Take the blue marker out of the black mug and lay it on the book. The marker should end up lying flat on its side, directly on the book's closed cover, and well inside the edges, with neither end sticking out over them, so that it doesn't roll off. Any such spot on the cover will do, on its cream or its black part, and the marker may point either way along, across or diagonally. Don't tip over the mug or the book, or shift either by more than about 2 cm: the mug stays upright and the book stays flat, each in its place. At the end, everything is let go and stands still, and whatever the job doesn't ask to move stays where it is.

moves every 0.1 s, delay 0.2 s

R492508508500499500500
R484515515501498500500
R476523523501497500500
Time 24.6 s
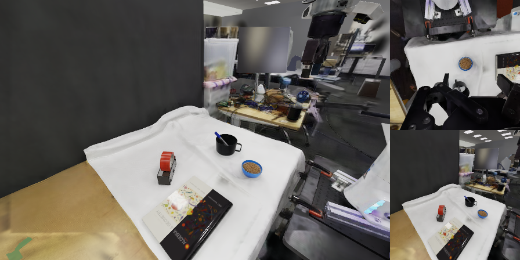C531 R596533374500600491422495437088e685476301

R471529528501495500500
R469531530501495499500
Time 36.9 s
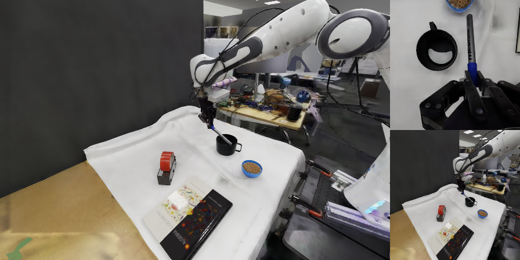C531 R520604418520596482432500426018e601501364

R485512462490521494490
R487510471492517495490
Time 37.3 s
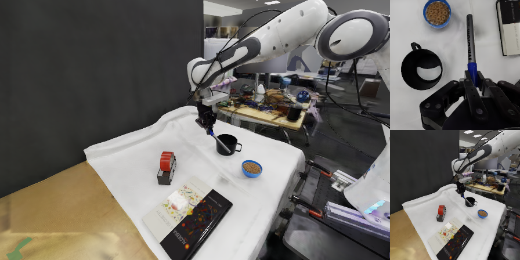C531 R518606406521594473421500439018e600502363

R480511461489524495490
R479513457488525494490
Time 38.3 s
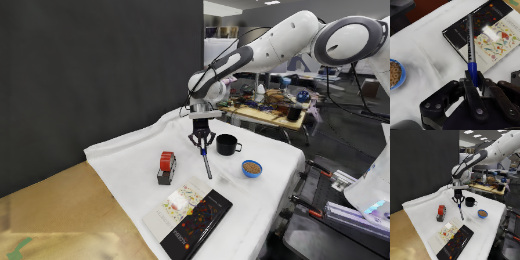C531 R508615376506582443401500489018e597505362

R488511465497521500490
R488509467498519500490
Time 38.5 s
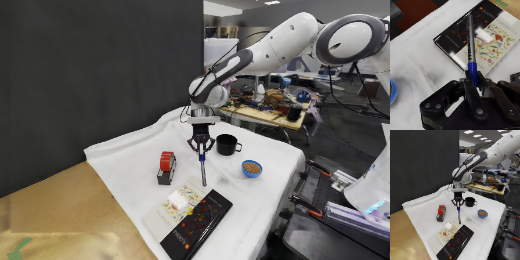C531 R506619371500580440400500499018e597505362

R489513464498519500490
R488516463499519499490
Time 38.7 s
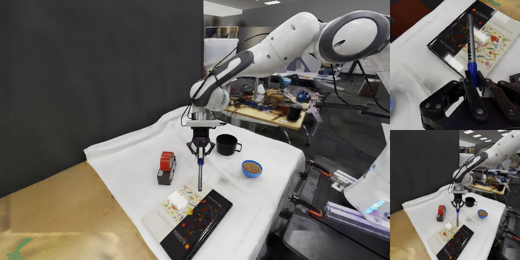C531 R504621366495579439400500508018e597503361

R488518463499520499490
R488522463500519499490
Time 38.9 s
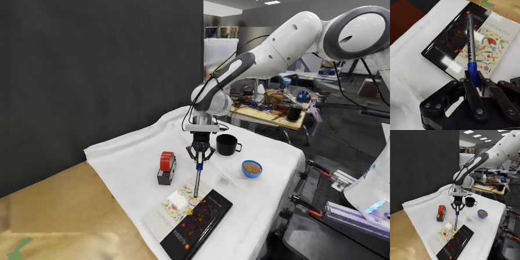C531 R503623361490579439401499515018e597502359

R488525464500518499490
R490518474500513499490
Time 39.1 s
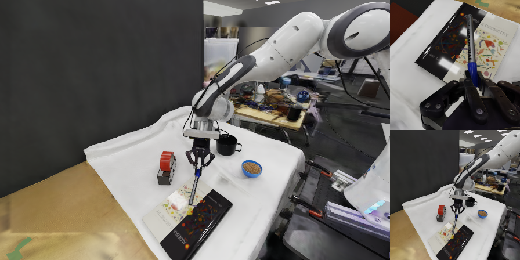C531 R501625357486579440402500521018e597501357

R491518481499509500490
R490520486499507500490
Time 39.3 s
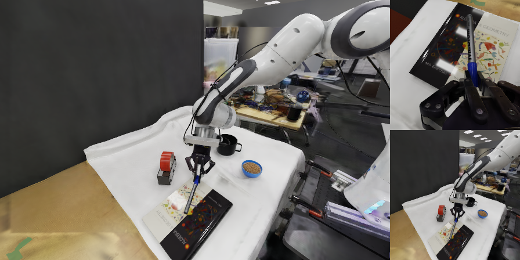C531 R500630350481579442405500530018e596501355

R490521492498506500490
R490522495498505500490
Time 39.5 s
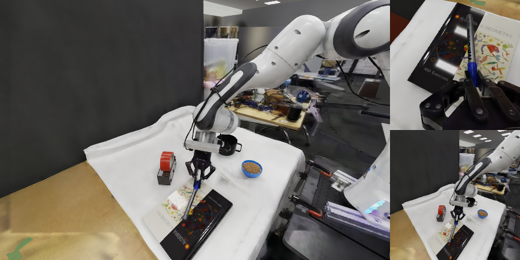C531 R500632347480579442405500532018e596501354

R490520497499504500490
R489517499499503501490
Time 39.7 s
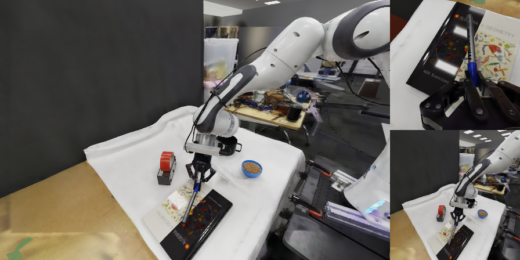C531 R500634345480579443406500534018e595502353

R487513500499503501490
R486510500498503502490
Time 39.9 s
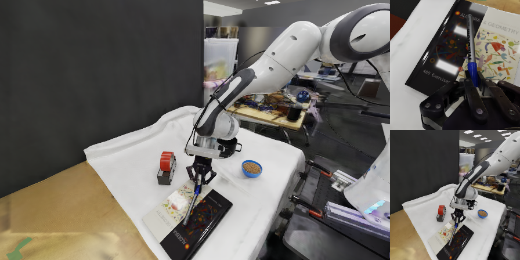C531 R500637345480580443406501534018e594503354

R486508501498503502490
R485508501498502502490
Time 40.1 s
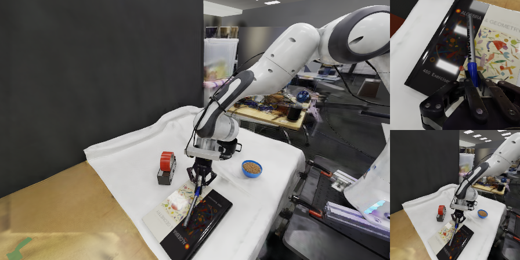C531 R501639344480580443406501535018e594504354

R485508501499502502490
R485508501499502502490
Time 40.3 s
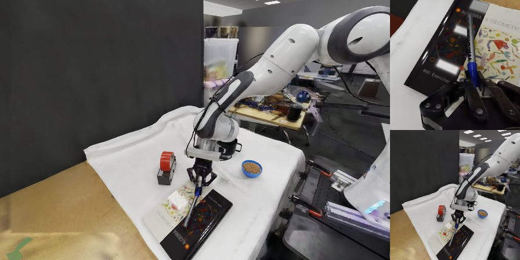C531 R501639344480580443406502535018e593504354

R485507501499502502490
R486507501499502502490
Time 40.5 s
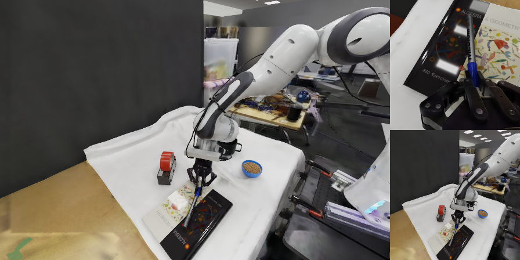C531 R501640344480580443406502535018e593505354

R485506501499502502518
R486506501499502502518
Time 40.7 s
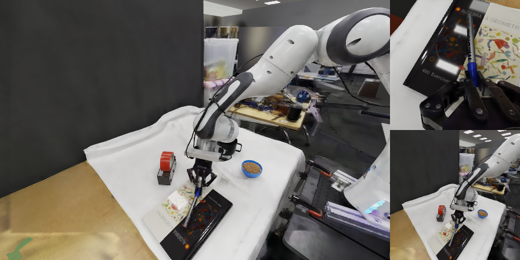C531 R501640344480580443406502535018e593505354

R487505500498502502518
R491505500499501502510
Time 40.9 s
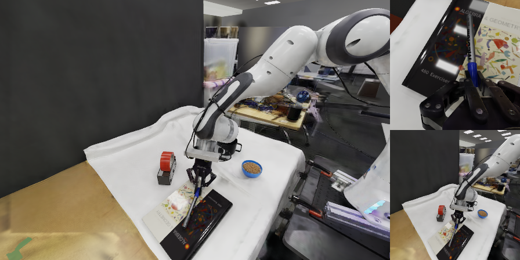C531 R500640344480580443406501535021e593505354

R495503501
R498501501
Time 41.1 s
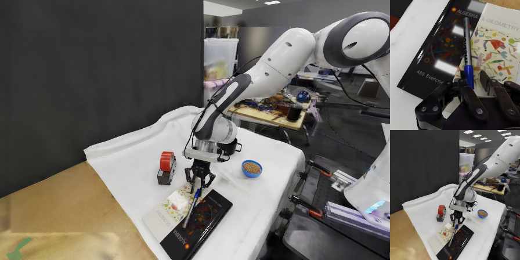C531 R498641344478579443407501536035e592507354

hold
hold
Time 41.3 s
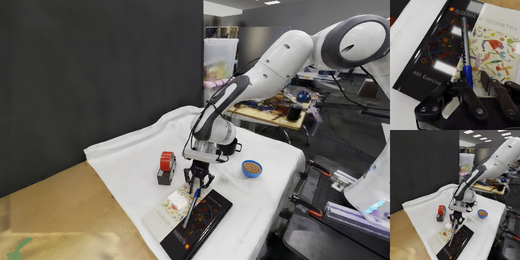C531 R497642344478579443407500536036e592508355

R502500500
R502500500
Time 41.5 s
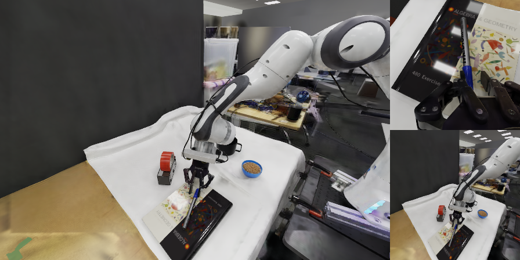C531 R497642344477579443407500536036e591508355

R502500500
R502500500
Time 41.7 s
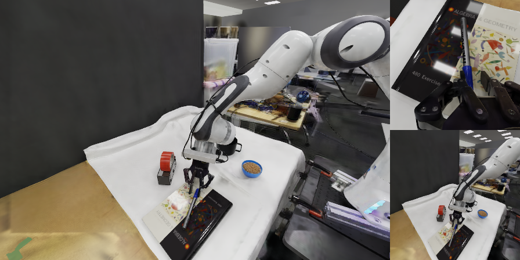C531 R497642344477579443407500536036e592508355

R503488503500500499540
R504476506500500499540
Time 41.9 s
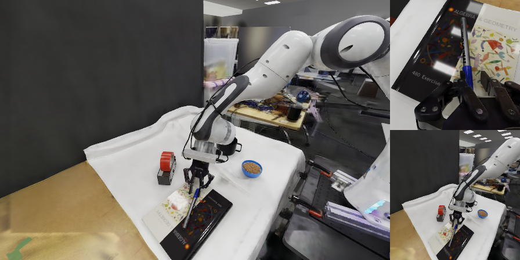C531 R497642344477579442407500536036e592508355

R506456511500500499540
R509437513500500499540
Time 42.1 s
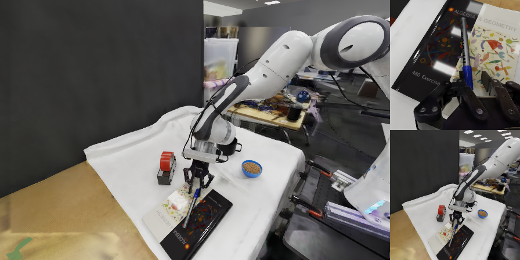C531 R497641345477579443407499537043e592508355

R514424514499500498532
R521418514499499496523
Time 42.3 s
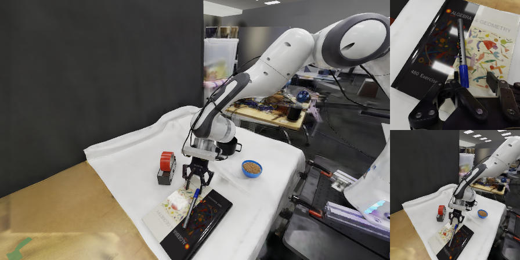C531 R495638347475578443407498537061e593506355

R524439509500499495514
R524462503500499495505
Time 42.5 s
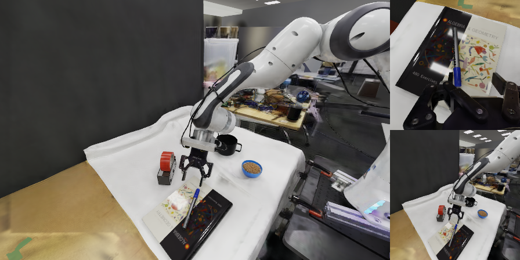C531 R494628349473578443407496538079e596501355

R522483497500499494500
R520495495499499494500
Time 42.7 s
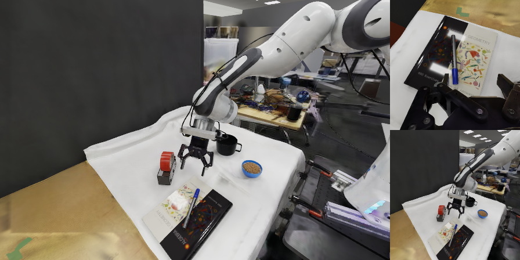C531 R494618352473578443408495538089e600496354

R518498495499499494500
R516496496499499495500
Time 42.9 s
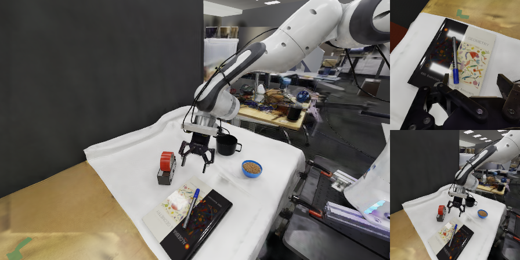C531 R495616352473578443408495538088e601494353

R512494498500499496500
R508493499
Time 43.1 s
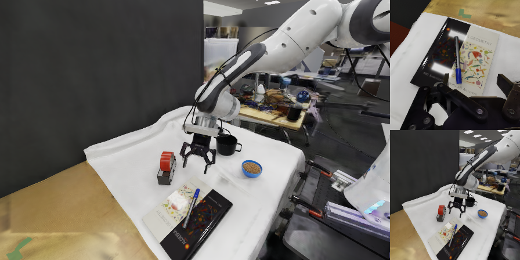C531 R497617351475578442407497537088e602494353

R504494499
R502496499
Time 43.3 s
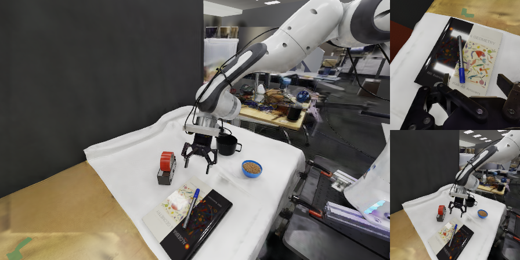C531 R499617351476578442407499537088e602494353

hold
hold
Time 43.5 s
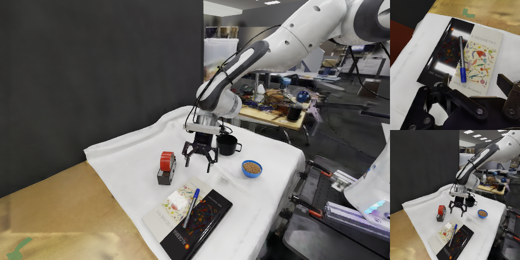C531 R500615351477578442407500537088e603493352

R499503500
R498502501
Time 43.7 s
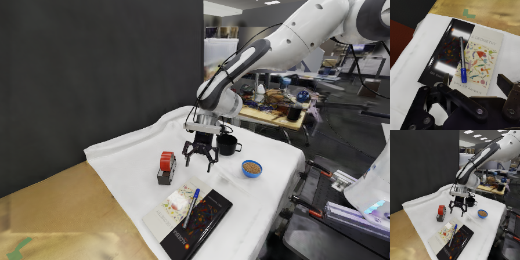C531 R500615351477579442407500537088e603492352

R498502501
R498502501
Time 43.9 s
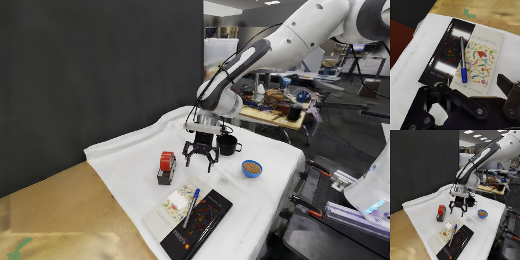C531 R500615350478579442407500537088e603492352

R498502501
R497502501
R498502501
R497502501
R498502501
R497502501
R497501501
R497501501
R497500501
R497500501
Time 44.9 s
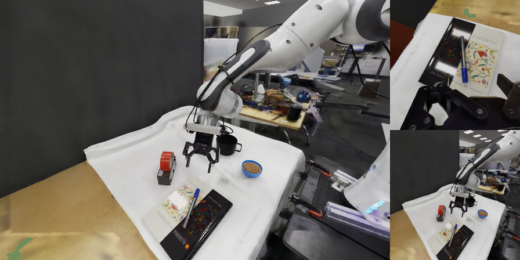C531 R500615350478579442407501537088e603492352

R498500501
hold
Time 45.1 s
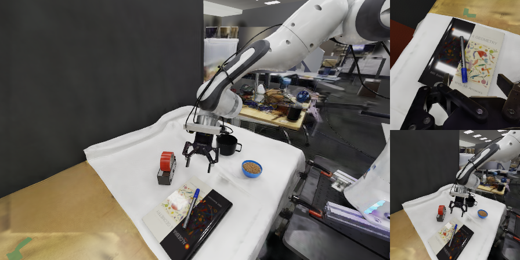C531 R500615351478579442407501537088e603492352

hold
hold
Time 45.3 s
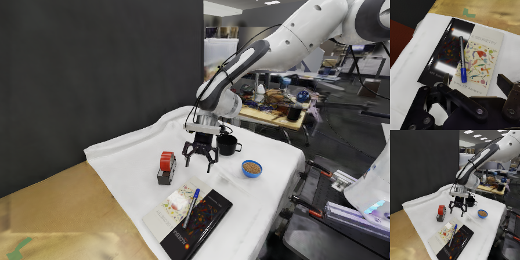C531 R500615351477579442407500537088e603492352

hold
hold
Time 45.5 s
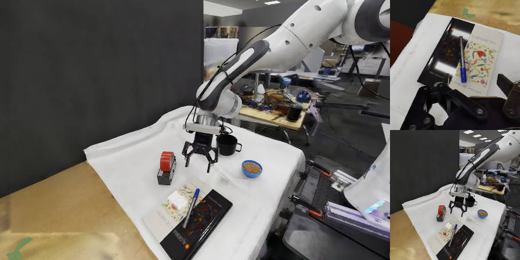C531 R500615351477579442407500537088e603493352

hold
hold
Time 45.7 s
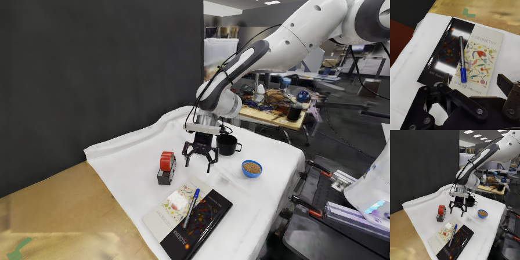C531 R500615351477579442407500537088e603493352

hold
hold
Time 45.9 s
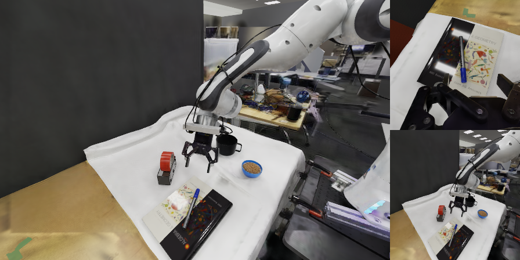C531 R500615351477579442407500537088e603493352

hold
hold
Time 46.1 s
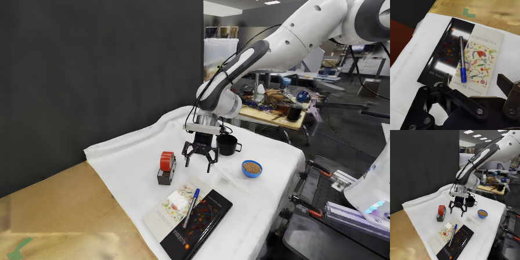C531 R500615351477579442407500537088e603493352

hold
hold
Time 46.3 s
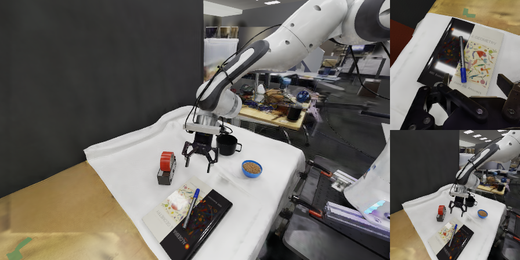C531 R500615351477579442407500537088e603493352

hold
hold
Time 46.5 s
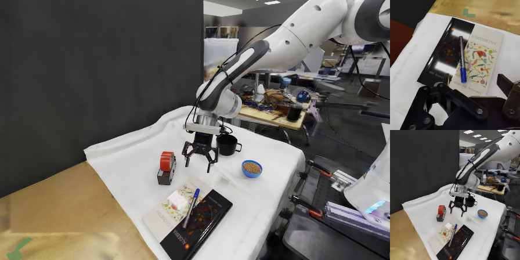C531 R500615351477579442407500537088e603493352

done
